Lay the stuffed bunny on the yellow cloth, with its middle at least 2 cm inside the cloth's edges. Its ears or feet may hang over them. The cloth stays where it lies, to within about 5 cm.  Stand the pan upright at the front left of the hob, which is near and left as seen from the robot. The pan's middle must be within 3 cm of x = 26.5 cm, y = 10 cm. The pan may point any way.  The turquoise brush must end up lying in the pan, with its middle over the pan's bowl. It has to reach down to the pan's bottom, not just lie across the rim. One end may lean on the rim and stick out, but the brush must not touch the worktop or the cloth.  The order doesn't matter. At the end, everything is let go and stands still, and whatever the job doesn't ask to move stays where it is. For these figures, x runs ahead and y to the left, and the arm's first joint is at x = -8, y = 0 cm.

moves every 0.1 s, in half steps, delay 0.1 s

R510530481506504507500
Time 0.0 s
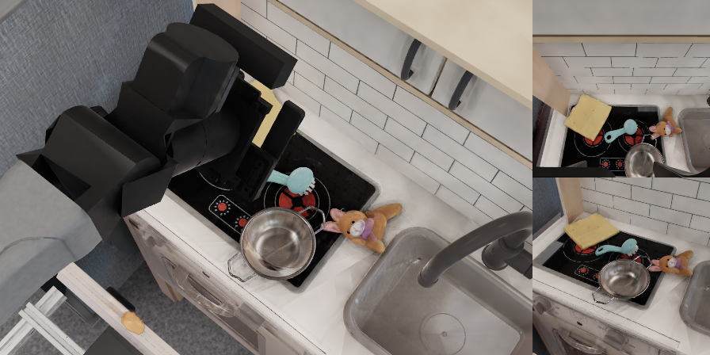C566 R495664330546568557577500437074

R520560461514510516500
R529606435514514530495
R532640418513518544495
R529650424509516553490
R524646431506514558500
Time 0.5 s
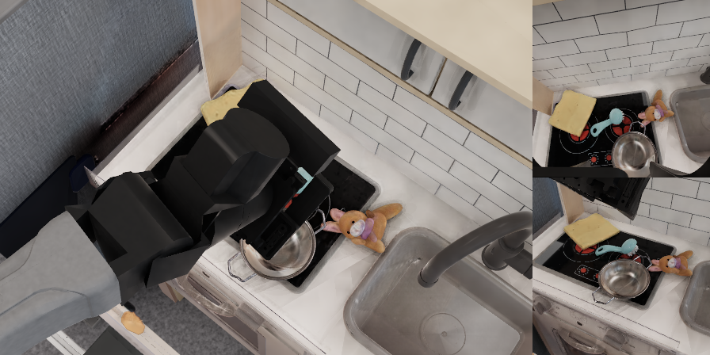C566 R502677318545570555568513428066

R518634449502508557489
R509626453496506556500
R496602462493502546491
R491582467492502540500
R485550479496498528500
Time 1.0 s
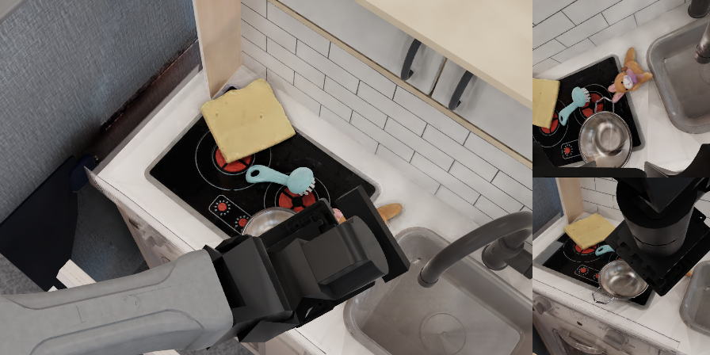C566 R509700306527583549550532420047

R483528489498498519500
R480516494499496513500
R481516496499496513500
R482516494497496513500
R482516494497496513500
